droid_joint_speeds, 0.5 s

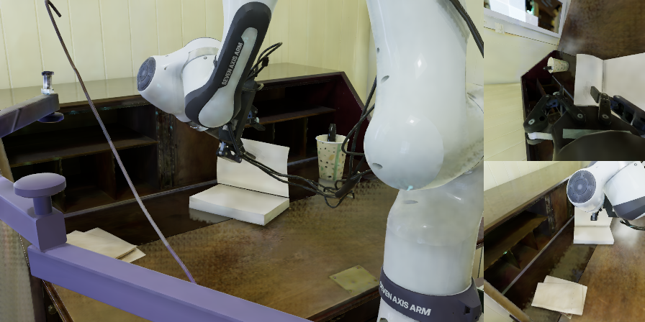R joints 14 18 -8 -121 -67 118 35, 581 -128 138, 14 -83 -54, -23 51 -83, 69. Camera -390 557 468, 79 -53 -30, -55 -83 0

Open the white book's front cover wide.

[-0.14, 0.14, -0.09, 0.15, -0.08, 0.19, -0.09, 0.22]
